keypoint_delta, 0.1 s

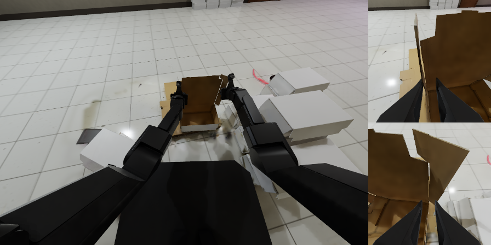R 255 496 510, -13 62 77, 99 0 16, 26. L -26 510 500, 6 46 89, 100 -1 -6, 26. Base. Camera 818, 0 87 49, 100 0 0

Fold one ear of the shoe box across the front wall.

R496498500494500499506500500 L501499500505500499493500500 B500500500
